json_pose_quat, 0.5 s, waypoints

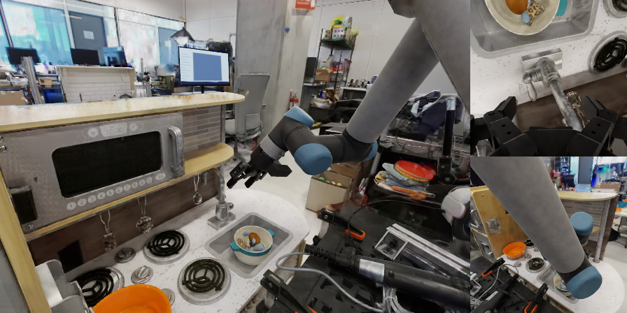R 657 -114 214, 50 26 -83, 4 95 32, 85. Camera 234 393 572, 61 -70 -37, -74 -67 5
{"arm": {"position": [0.657, -0.114, 0.214], "rotation": [0.250, 0.060, 0.954, 0.153], "gripper": 0.085}}

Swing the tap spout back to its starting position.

{"arm": {"position": [0.661, -0.091, 0.217], "rotation": [0.319, 0.135, 0.938, -0.020]}}
